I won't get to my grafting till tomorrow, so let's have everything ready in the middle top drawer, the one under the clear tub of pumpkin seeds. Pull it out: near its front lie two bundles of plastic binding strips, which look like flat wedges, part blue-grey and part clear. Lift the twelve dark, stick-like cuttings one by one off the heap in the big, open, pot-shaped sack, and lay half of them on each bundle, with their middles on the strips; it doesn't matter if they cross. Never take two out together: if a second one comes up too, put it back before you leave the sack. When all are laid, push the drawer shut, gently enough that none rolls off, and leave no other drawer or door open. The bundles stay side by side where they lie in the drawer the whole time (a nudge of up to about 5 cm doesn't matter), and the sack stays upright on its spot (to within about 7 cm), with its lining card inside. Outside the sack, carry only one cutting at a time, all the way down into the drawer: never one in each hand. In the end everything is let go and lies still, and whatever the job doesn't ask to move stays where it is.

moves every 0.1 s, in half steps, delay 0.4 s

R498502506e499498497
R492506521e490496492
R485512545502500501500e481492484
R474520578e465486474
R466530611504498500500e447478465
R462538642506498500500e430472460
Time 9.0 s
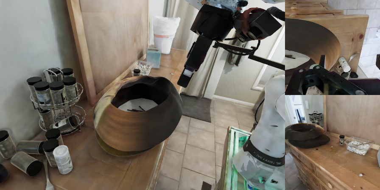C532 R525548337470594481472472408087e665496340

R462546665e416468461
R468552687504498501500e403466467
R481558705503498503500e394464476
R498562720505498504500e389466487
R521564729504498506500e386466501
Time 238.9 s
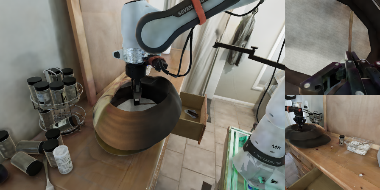C532 R499595383508599492513491401004e603485359

R500506500
R498506499
R498504499
R498504499
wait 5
R499474504
R500450506
R512406524
R529368541
R558368583502508501495
R581386613503514503495
R600430635505516504495
R612468644504518506495
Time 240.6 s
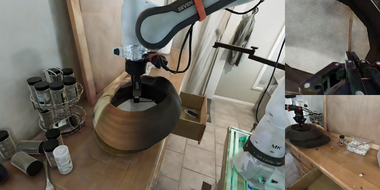C532 R499591384508599492513491401004e604485358

R617494642502518505495
R616506639502518505495
R609508641504518506495
R601506642507516509495
R601504644507516509495
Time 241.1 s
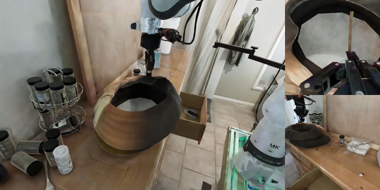C532 R512575407505600494505494400004e612483352

R602504647510516508495
R601504649510516506495
R600508652509516505495
R596510655509516505495
R595512659507516505495
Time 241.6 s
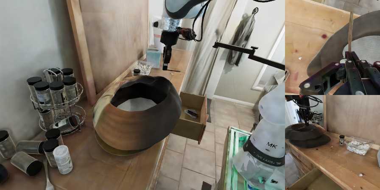C532 R532577435500600494493494400004e614483354

R594512663507516505495
R593514665507514505495
R596526662507516503495
R600540657507516503495
R604564641509520499495
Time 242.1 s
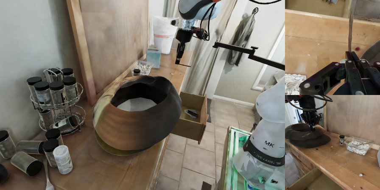C532 R552579462495600499481498402004e615483362

R607582627512524496495
R607608601515530489495
R604624579519536484495
R595640548521540480495
R588650523521540480495
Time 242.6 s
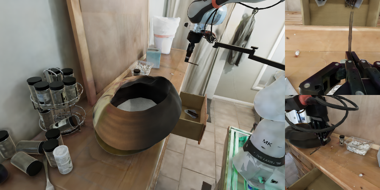C532 R572586488491600504468501405004e616486376

R577658506521540480495
R568662501520540482495
R553666501516532487495
R540670503512522492495
R528674506508512497495
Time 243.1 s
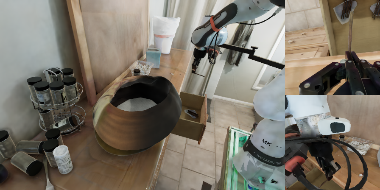C532 R592611501503599515450515415004e617491389

R520678510505506498495
R512680513505504498495
R504680519505504498495
R497664525505502498495
R496650526506502496495
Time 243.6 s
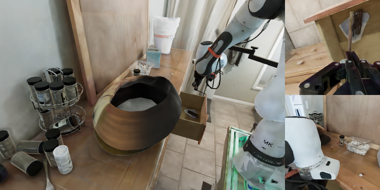C532 R603643499512597520439523424004e614501404

R497616529506500496495
R499590530506500496495
R499560530506500496495
R500540528508502497495
R500520523507502498495
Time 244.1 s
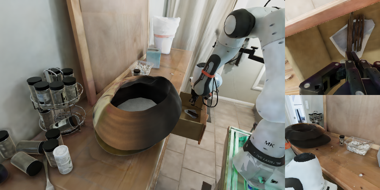C532 R604674497512597519438522425004e607519420

R499508519505502498495
R498502516505502498495
R498498516505502498495
R499498514
R499498513
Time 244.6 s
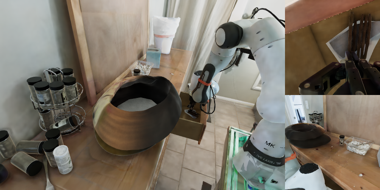C532 R604685499512597519439523424004e604529425

R498500510
R500502506
hold
hold
hold
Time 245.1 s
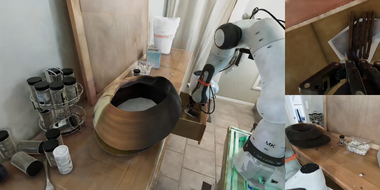C532 R604684500513597521438524425004e603530425

hold
hold
hold
hold
R498498499500500500514
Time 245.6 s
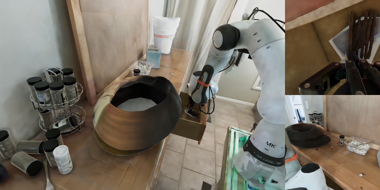C532 R604685501514597522438525426004e602531425

R498498499500500500508
R500498500500500500507
hold
hold
hold
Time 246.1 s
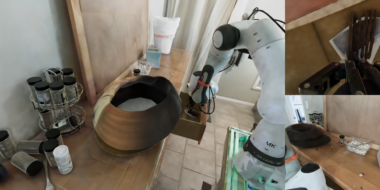C532 R604685501514597522438526425010e602530425

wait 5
R501472498
R501448498
R499398497
R502358490
R508324479
R508304469492498499500
R527312435487490501500
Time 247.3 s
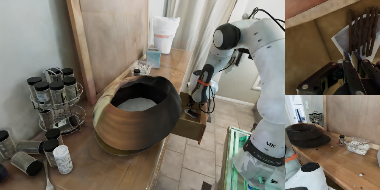C532 R603682502513596523438526426012e603528424

R546328404483484506500
R575382362475472510500
R597430332469464514500
R608470315468456516500
R609492313468454516500
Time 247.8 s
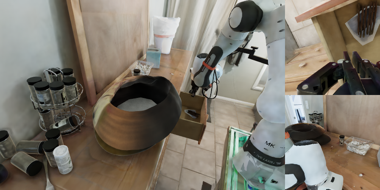C532 R604653505513596525438528426012e610509412

R594532328470456523500
R577564345471458530500
R542604392479470537500
R515632433483482543500
R492638471489490541500
